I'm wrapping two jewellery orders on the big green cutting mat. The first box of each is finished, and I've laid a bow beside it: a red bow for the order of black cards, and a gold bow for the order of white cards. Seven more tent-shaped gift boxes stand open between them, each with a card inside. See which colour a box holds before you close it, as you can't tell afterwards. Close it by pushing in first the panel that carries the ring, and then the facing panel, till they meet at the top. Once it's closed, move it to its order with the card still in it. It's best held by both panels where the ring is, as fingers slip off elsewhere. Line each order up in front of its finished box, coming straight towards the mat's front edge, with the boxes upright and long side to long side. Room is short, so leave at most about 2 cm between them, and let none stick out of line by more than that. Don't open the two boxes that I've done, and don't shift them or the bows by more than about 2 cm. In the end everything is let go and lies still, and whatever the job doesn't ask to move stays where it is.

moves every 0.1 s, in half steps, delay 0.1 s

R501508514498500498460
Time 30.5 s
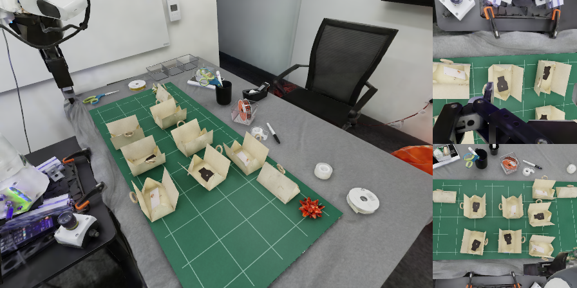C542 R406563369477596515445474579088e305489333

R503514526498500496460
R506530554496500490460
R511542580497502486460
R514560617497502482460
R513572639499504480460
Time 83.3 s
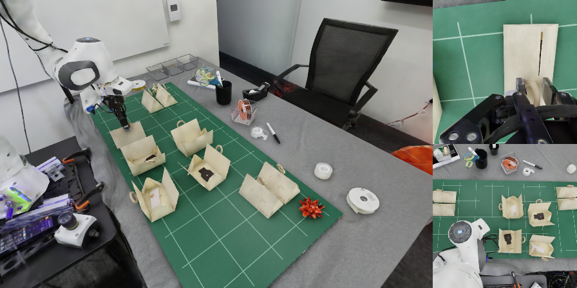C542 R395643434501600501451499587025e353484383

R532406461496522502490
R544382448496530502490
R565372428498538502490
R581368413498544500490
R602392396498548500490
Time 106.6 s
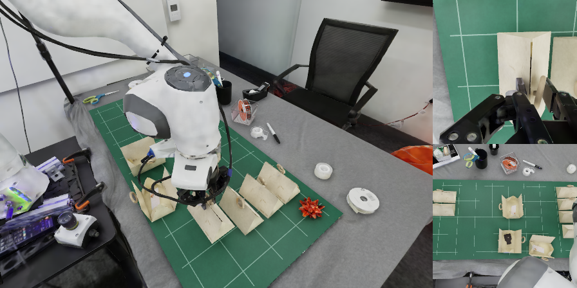C542 R485632332500600502584498555026e391501368

R532562495
R530542499
R528528501
R524518501
R522514501
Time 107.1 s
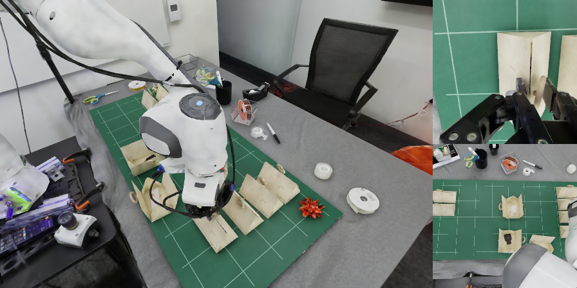C542 R487643332500600501584500555026e398509369

R518510501
R516506499
R514504499
R514504499
R512504498
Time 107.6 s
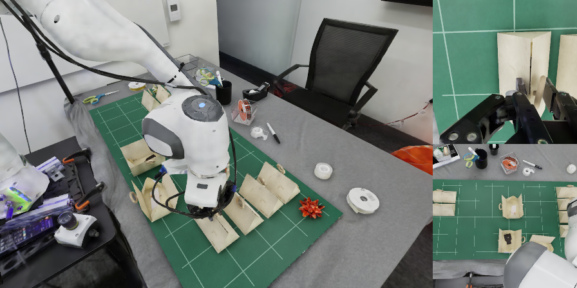C542 R488643332500600501584499555026e399510369

R510504498
R506504498
R504502500
hold
hold
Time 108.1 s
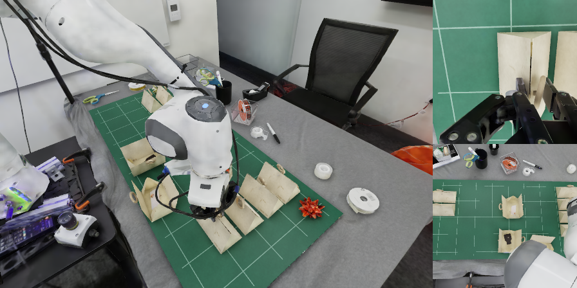C542 R490644332500600500583500555025e400511369

hold
hold
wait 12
R498498500500500500521
R498498500500500500521
R498484500500500500521
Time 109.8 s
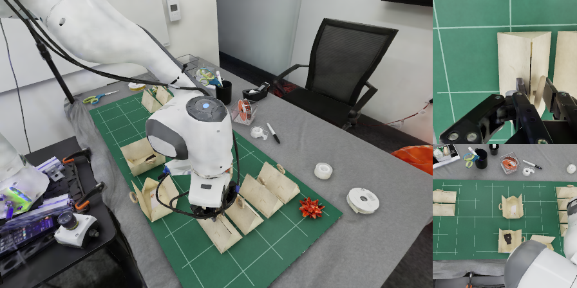C542 R490644332500600501583500555029e400511369

R498470500500500500512
R496438502500492500500
R496410504500484500500
R478396541498468500500
R463392579496456500500
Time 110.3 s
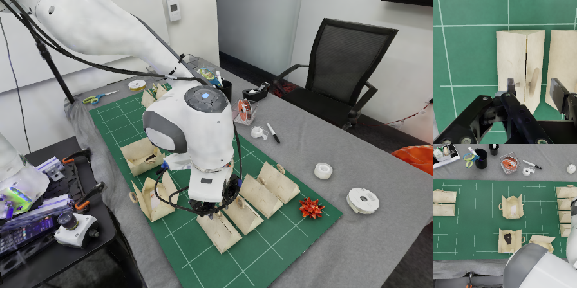C542 R491637332501600502582498558045e397507369

R441422620496442500460
R424454647496434502460
R416484655496430502460
R416502655496428500468
R424508649496426496478
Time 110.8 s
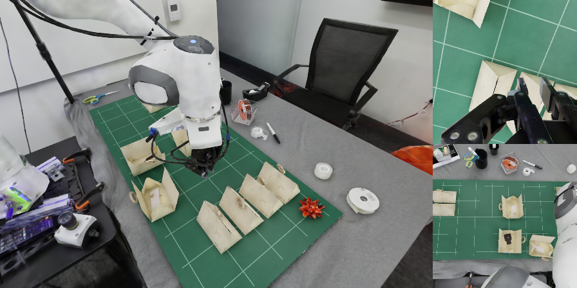C542 R483625356498600502557499582018e384496372

R430508645496426494488
R432506644498426492500
R434504644498426492500
R436502644498426492500
R438502646498426492500
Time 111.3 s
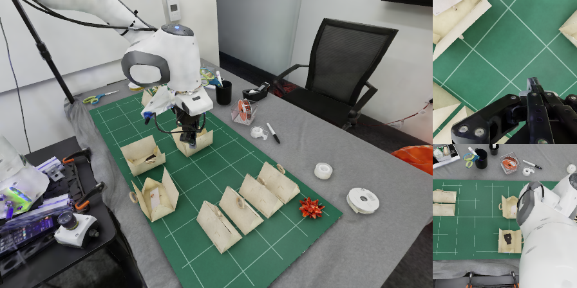C542 R470626386497600502516499599000e376492377

R440502646498424492500
R442504646498424492500
R444508644498426492500
R446512644500426490500
R455514630500430490500
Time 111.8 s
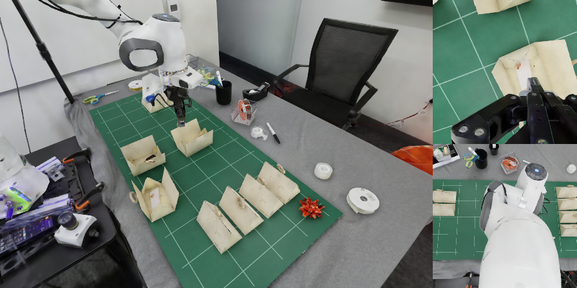C542 R457627416496600501472498596000e371490381

R461518619500436490500
R474520593498448492500
R487522578498456492500
R500522558498470492500
R506522546498480492500
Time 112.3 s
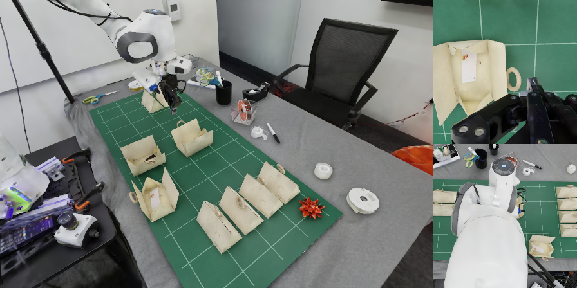C542 R447628436496600501443497582000e369491386

R513520535498488492500
R515518527498490492500
R515514519498492492500
R515514515498494492500
R516512513498494492500
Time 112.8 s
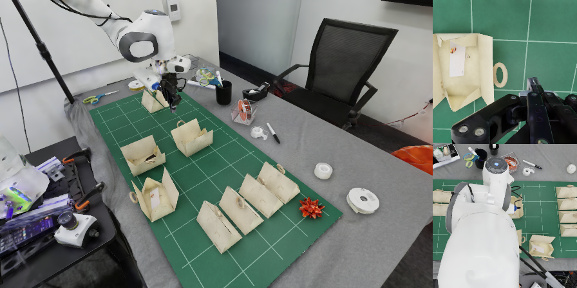C542 R446629440496600501439497579000e369492388

R516512513498494492500
R516512513498494492500
R516512513498494492500
R512512510498496494500
R508510508
R506506504
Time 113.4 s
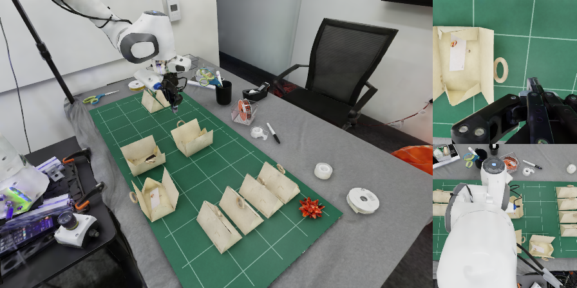C542 R447630441499600500437499577000e370493389

hold
hold
R500496498
R498496498
R498498496
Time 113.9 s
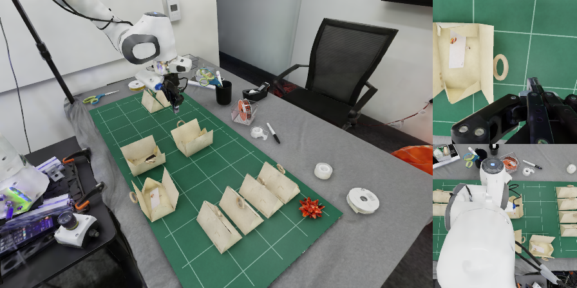C542 R448631442500600500437500577000e371494390

R498498496
R498498496
R498498496
R498498496
R498498496
R498498496
R498498496
R498498496
R498498496
R498498496
R498498498
R496498498
R496498498
R496498498
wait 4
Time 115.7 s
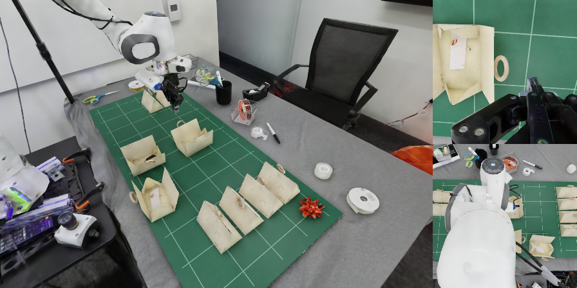C542 R448631442500600500437500578000e371493390

hold
R500514502
R500528502
R502548502
R506568504
R516568499
R524560493
R537538477
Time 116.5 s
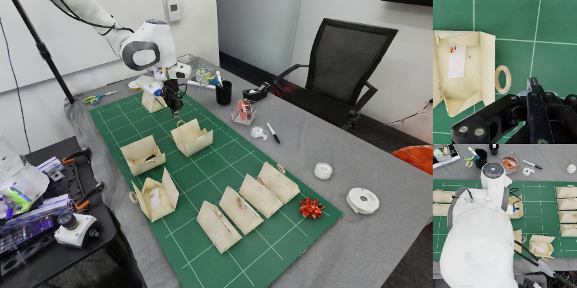C542 R447637439499600498437501578000e372495391

R549516468
R558502460506498498500
R562496456506498498500
R562496456506498498500
R560498456506496500500
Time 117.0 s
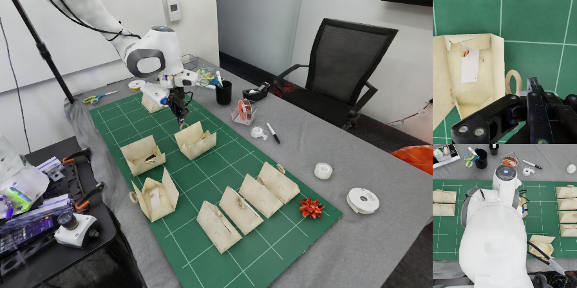C542 R454639430500600498438501579000e376496389

R558502458504496500500
R558508458
R543510476
R528514491
R518498505
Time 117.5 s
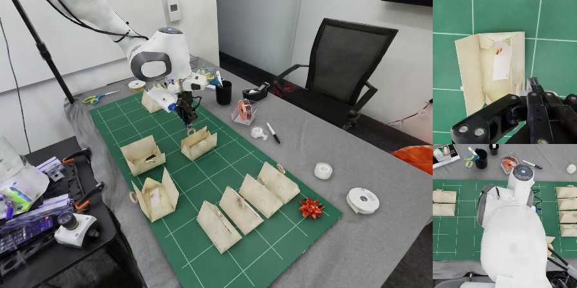C542 R463637420501600499438502579000e379496385

R514480513
R516462507
R518446501
R537450469
R556460440
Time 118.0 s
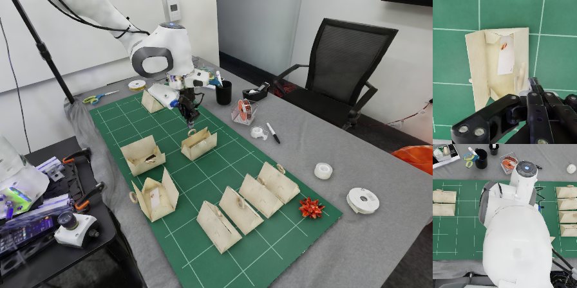C542 R465633419501600499438502579000e378496384

R573484417
R582504407
R569532429502496504500
R556554458504496504500
R536574491504496504500
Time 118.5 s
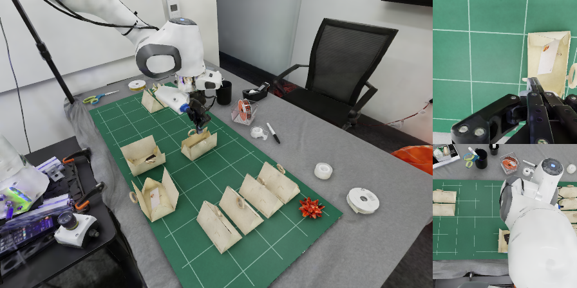C542 R476629402502600498438502579000e381496379

R526586513504496504500
R521584525504496502500
R519580529506496498500
R510560540506498498500
R500544550506498498500
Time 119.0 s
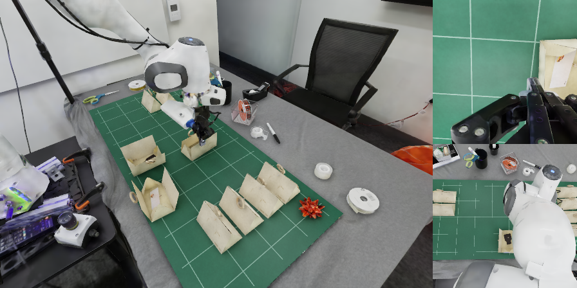C542 R476640401499600497438501578000e387501381

R488524564506498498500
R477514573506500496500
R467510581506502496500
R457510580506502496500
R468488557506504498500
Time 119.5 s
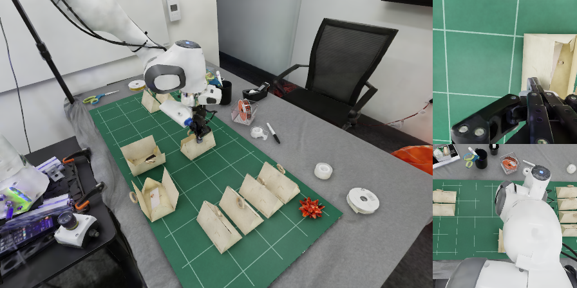C542 R472643410499600498436501577000e387502384

R483468533504504498500
R495440516504504498500
R498422506
R488426506502504500540
R478438509502502502540
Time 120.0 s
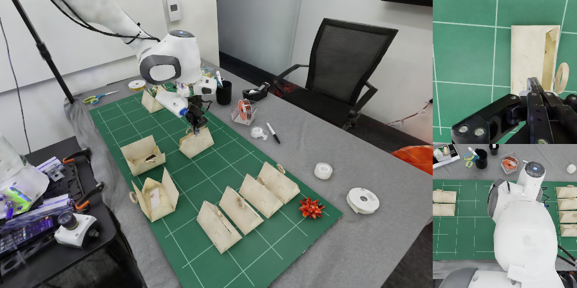C542 R471636415501600500437500577002e383499384

R467464515500502502540
R463484519498502502540
R465508519498502502540
R469524517498500502540
R482542511498500502534
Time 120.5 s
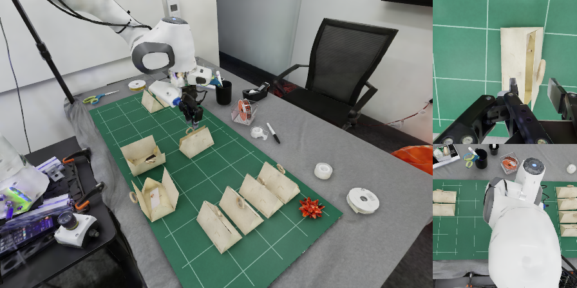C542 R466630418500600501437499578045e378495382

R494554508500502500525
R504562508500502498516
R510568510500502496506
R509564514
R509556516
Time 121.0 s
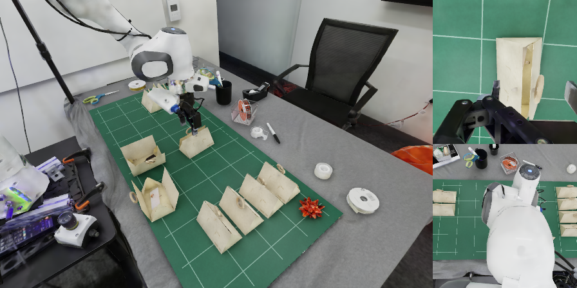C542 R463637417499600499436500577075e379496384

R509542518
R511532518
R511522518
R513518519504504498500
R513516519504504498500
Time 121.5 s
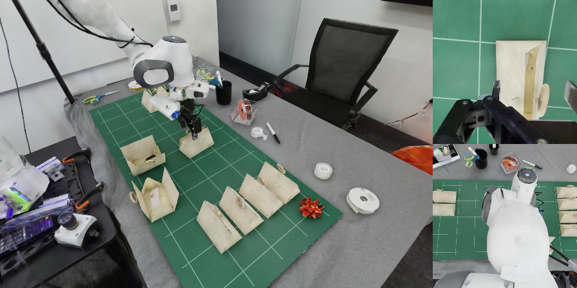C542 R463642416499600498436501577075e382499386

R513516519504504498500
R513516519504504498500
R513516519504502498500
R511514518
R510512512
R508506508
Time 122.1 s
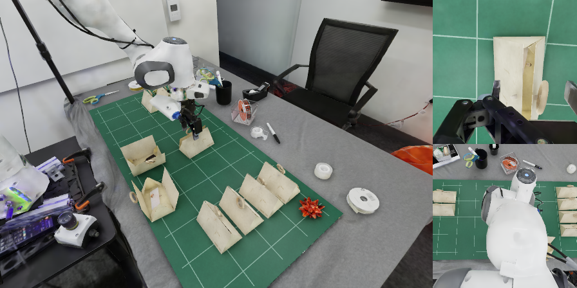C542 R464643418500600499437500578075e382500387

R504502502
hold
R500496498
R498496498
R498496498
R496496498
R496496498
R496496498
R496496498
R496496498
R496496498
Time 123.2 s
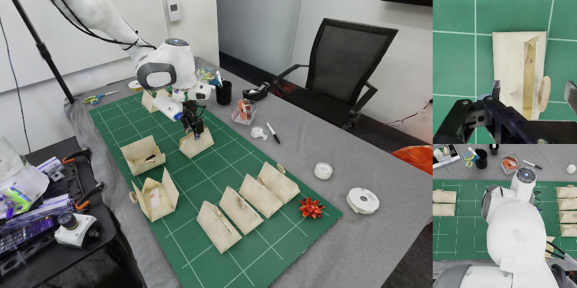C542 R465644419500600500437500578075e383501387

R496496498
R496496498
R496498498
R496498498
R494500498
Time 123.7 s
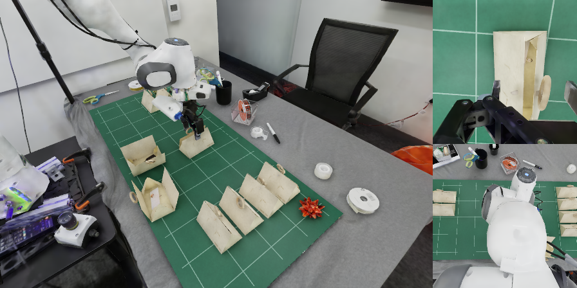C542 R465644419500600500437500578075e383501387

R496500500
hold
hold
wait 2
R500500500500502500460
R500500500500502500460
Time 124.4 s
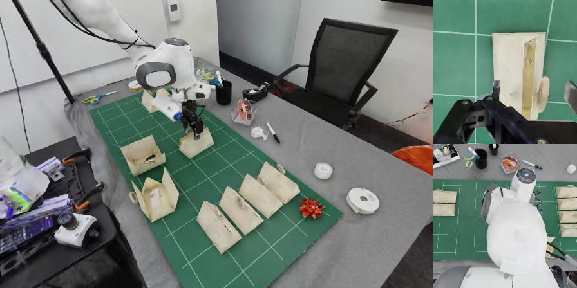C542 R465644419500600500437500578073e383500387

R500502500500502500460
R500502500500502500460
R500502500500502500460
R500502500500502500460
R500502500500500500468
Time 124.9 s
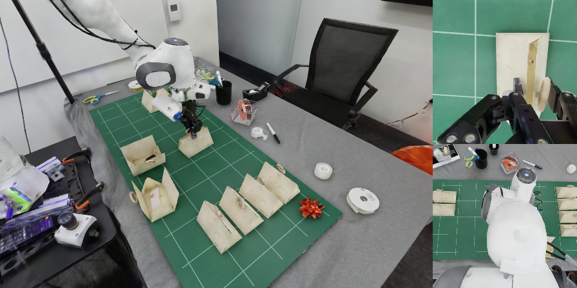C542 R465644419500600500437500578029e383500387

R500502500500500500475
R500502500500500500475
R498492500500500500475
R496482502
R477474517500492500490
R457468532500484500490
R426466555500468500490
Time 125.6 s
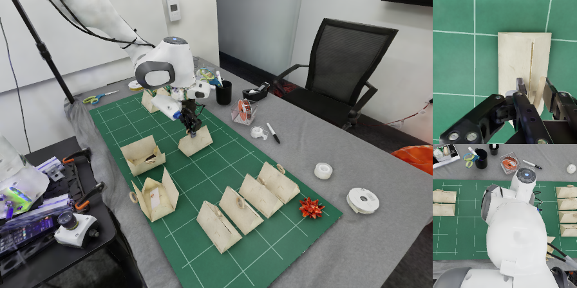C542 R464643420500600501436500577025e382499387

R401468572498456500490
R381464585496442500490
R370462591496434498490
R368450593498428498490
R370442589498426496490
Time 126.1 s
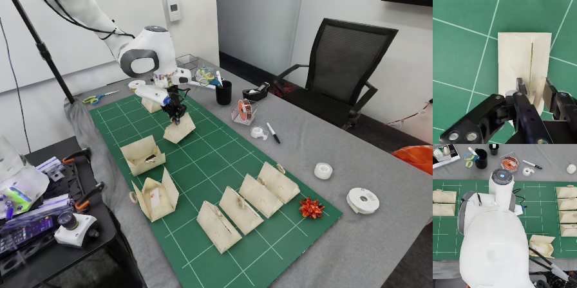C542 R444638437498600501417498556025e373494387

R375432585498426496490
R377426581496426496490
R377422581496426498490
R379422583496424498490
R379434585496424496490
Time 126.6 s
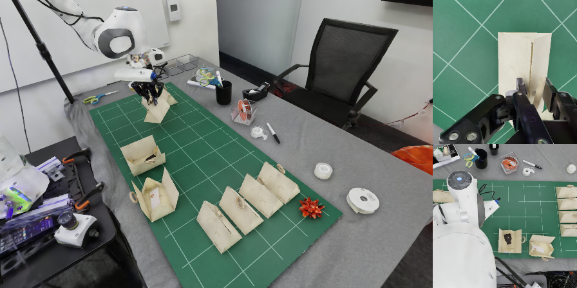C542 R419627456499600502401498515025e361488385

R379446587496426496490
R380484589494426496490
R384516592494426496490
R411560579494430496490
R437592570496436498490
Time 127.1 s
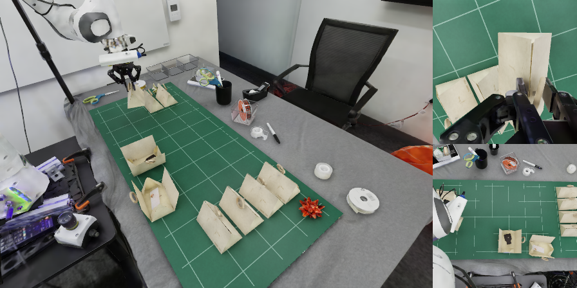C542 R394620473499600501405500470025e354486386

R468606561498448498490
R484608557500456498490
R500594552500470498490
R508578548502482498490
R516556543502488498490
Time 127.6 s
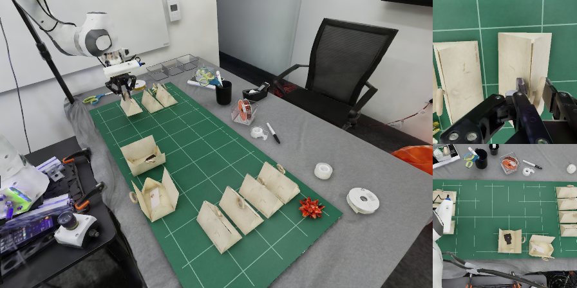C542 R385636480499600499416498446025e358492397

R521544537502492496490
R523530531502492496490
R523524527502494494490
R521518523500494494490
R519514519500494494490
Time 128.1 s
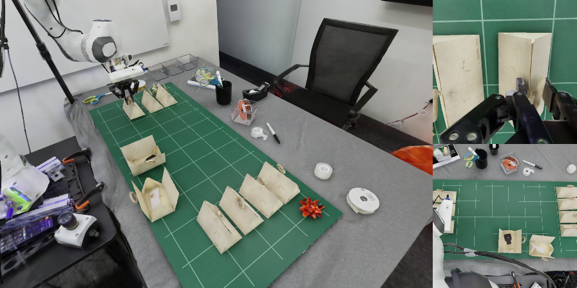C542 R385642483498600500417498444025e362496401

R517512519500494494490
R517512517500494496490
R515512517500496496490
R513512515
R508510510
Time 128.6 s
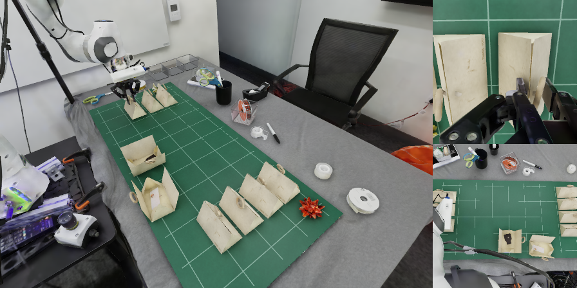C542 R386643484499600499418499443025e362497402

R504506508
R502500504
hold
hold
hold
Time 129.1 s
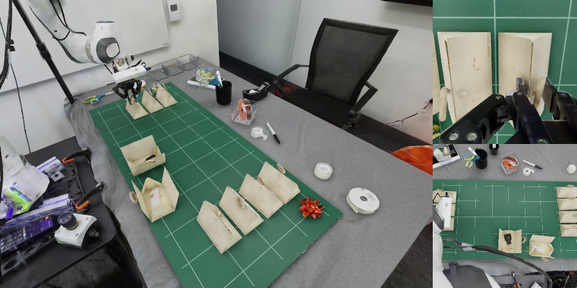C542 R387644485500600499418500442025e363498404

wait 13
R500498496500500500521
R500498496500500500521
R498484496500500500521
R498468498502500500513
R500436496502508500500
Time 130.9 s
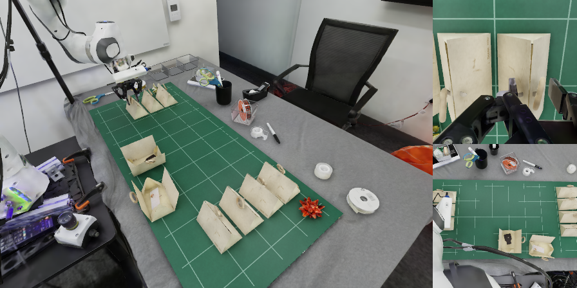C542 R388643485500600500418500442044e362498403

R498408492500516500500
R510394450498530502500
R522392409496540504500
R535420365496552504460
R544448338496560504460
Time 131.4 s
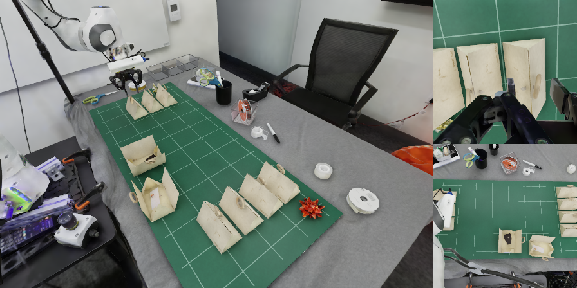C542 R393629480501600502411502454044e358491394

R547476324496566504460
R547492326498568504468
R548498334500570502478
R550498342502570500488
R552498344504570500500
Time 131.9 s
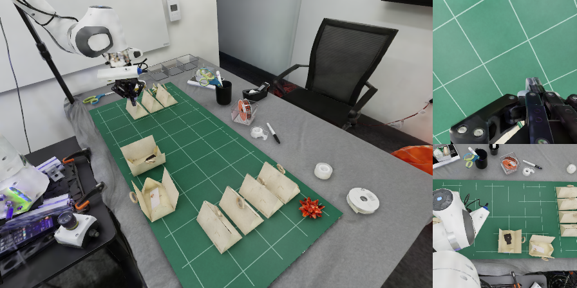C542 R405626448500600499400500493001e353483379

R554498348504568500500
R556498348504568500500
R558498350504570500500
R558498352502570500500
R560498354502570500500
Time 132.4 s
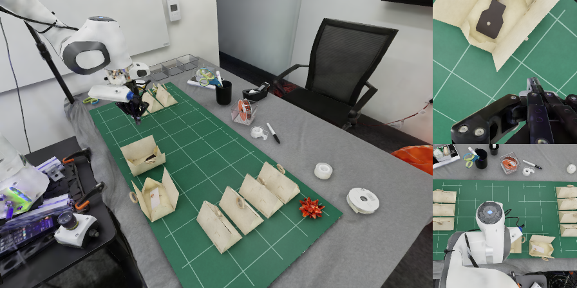C542 R417627417500600499406500535000e350481368

R562500354502568500500
R564504354502568498500
R561508368502564498500
R555510382500558500500
R546512408500548500500
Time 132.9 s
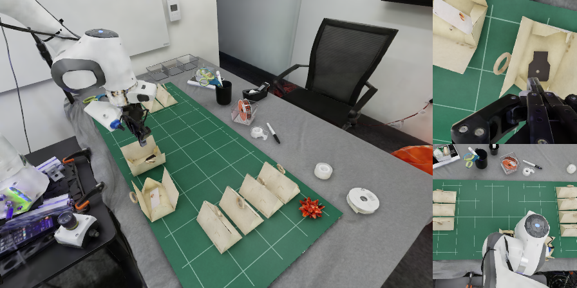C542 R429628388500600500429500571000e351480362

R541514428500538500500
R536514451500526500500
R533514465500516502500
R531512479500510502500
R529510487
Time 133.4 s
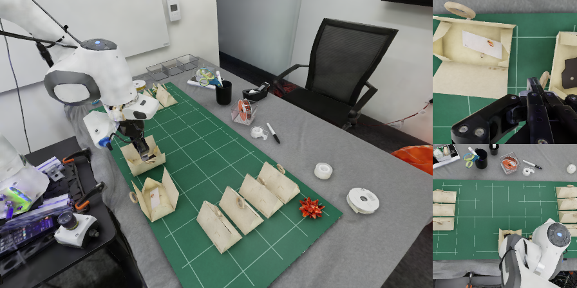C542 R433630374501600501444500583000e353480360

R524508493
R520506497
R520506499
R518506501
R518506501
R518506501
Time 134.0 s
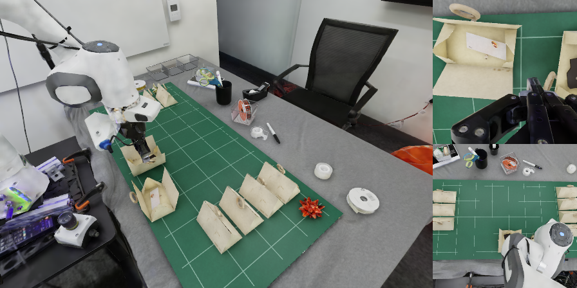C542 R434630373501600501445500584000e355481360

R516504501
R512504500
R506502500
hold
hold
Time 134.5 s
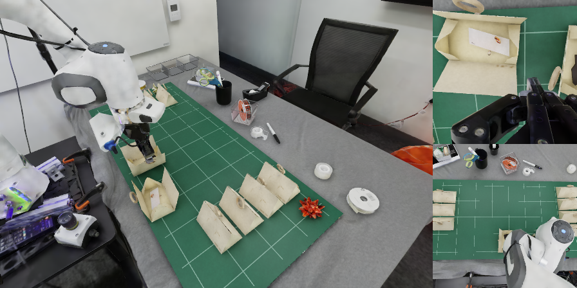C542 R437631373500600500446500584000e357481361

R496498502
R496496502
R496496502
R496496502
R496496502
R496496502
R496498502
R496498502
R496498502
R496498502
R496496502
R496498500
R498498500
hold
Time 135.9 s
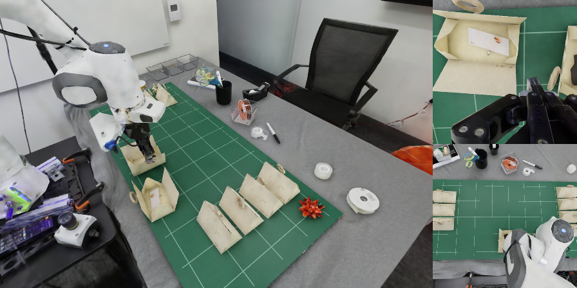C542 R437631373500600501445500584000e357482362

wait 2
R498514500
R498528500
R498548500
R504564500
R504564508
